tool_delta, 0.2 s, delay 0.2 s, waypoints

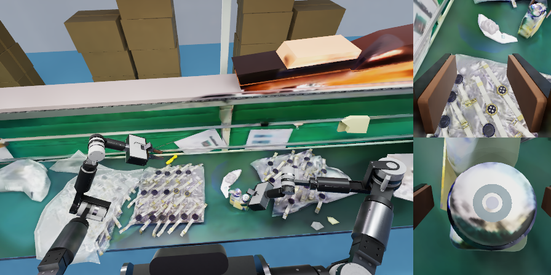R 191 1054 510, -50 82 28, 49 0 87, 74. L -248 795 619, 74 63 22, 28 0 -96, 34. Camera 1146, -2 73 68, 100 2 0

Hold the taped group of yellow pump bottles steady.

R500501500500499502489 L500500501500500500489
